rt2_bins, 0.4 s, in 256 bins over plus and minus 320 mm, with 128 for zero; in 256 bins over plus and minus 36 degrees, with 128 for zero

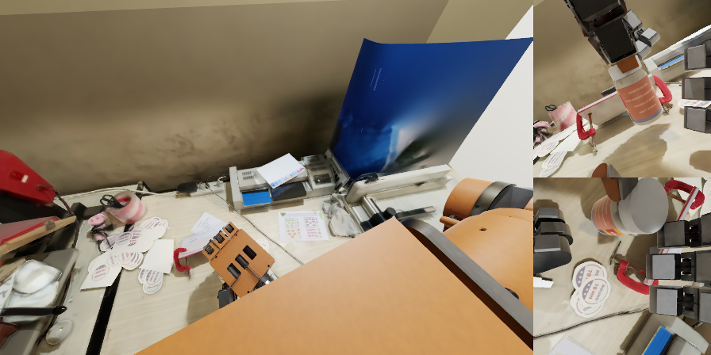R 278 19 155, 0 -1 -100, -89 46 0, 43, tips -133 -51 133, -153 -110 130, -119 -129 129, -95 -154 115. L 181 62 86, 84 55 -1, 53 -80 28, 93, tips -132 47 138, -185 153 123, -160 182 122, -132 205 111. Base. Head -25 48. Camera 83 -25 783, 60 -27 -76, -42 -91 0

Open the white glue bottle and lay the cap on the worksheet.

0 117 134 125 128 129 132 160 128 128 128 128 128 128 128 128 128 128 128 128 128 128 128 128 128 128 61 128 128 128 128 128 128 128 128 128 128 128 128 128 128 128 128 128
